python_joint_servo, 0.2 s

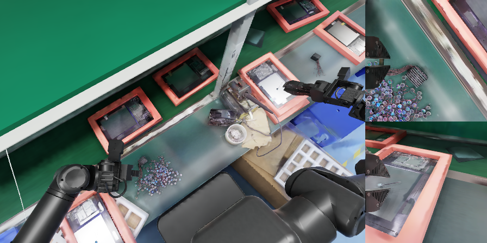R joints 43 -52 -57 -66 -130 63 -13, 307 -659 76, 74 18 -65, -60 -25 -76, 19. L joints -90 52 -99 -103 137 67 49, 372 169 58, 0 -5 -100, -58 -81 4, 12. Camera 207 20 924, 26 -18 -95, -56 -83 0
right.servo_j([0.746, -0.915, -0.998, -1.159, -2.266, 1.093, -0.226])
right.gripper.move(0.019)
left.servo_j([-1.570, 0.908, -1.733, -1.806, 2.387, 1.164, 0.854])
left.gripper.move(0.012)

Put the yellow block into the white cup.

right.servo_j([0.775, -0.903, -1.038, -1.168, -2.281, 1.116, -0.241])
right.gripper.move(0.020)
left.servo_j([-1.575, 0.896, -1.720, -1.845, 2.401, 1.138, 0.858])
left.gripper.move(0.005)
